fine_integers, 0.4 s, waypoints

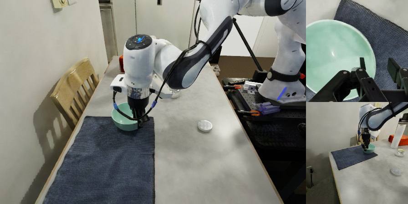R 694 284 80, 6 -17 -98, -47 86 -17, 41. Camera 633 808 568, 1 -80 -60, -100 -2 1
69440,28404,7986,-7714,30198,-2733,4058

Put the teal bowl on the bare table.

70213,28484,6330,-7631,29999,-2473,4043
